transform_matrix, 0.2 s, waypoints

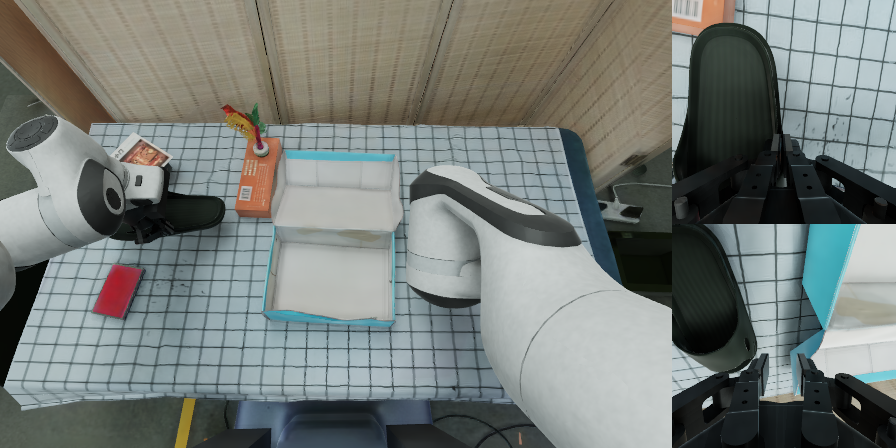R 499 -227 157, 53 15 -84, 2 98 19, 26. L 523 330 139, -2 -10 -99, -100 -6 3, 3. Camera 230 -35 861, 38 0 -93, -2 -100 -1
right matrix: -0.851 0.017 0.525 0.499 0.113 0.982 0.152 -0.227 -0.513 0.188 -0.837 0.157; gripper: 0.026
left matrix: 0.059 -0.998 -0.025 0.523 -0.994 -0.056 -0.098 0.330 0.097 0.030 -0.995 0.139; gripper: 0.003

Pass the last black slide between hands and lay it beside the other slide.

right matrix: -0.851 0.017 0.525 0.499 0.112 0.982 0.150 -0.227 -0.513 0.187 -0.838 0.157
left matrix: 0.059 -0.998 -0.012 0.523 -0.993 -0.057 -0.107 0.300 0.107 0.018 -0.994 0.159; gripper: 0.000
